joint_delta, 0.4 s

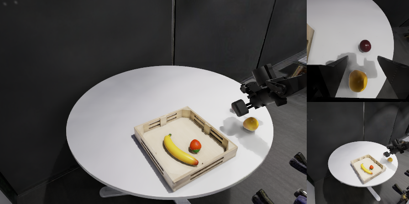R joints -14 136 88 0 8 -6, 552 -163 89, 60 -29 -75, -25 -95 17, 73. Camera 215 545 600, 68 -46 -57, -58 -81 -4

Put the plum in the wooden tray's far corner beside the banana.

R495590620540518430500
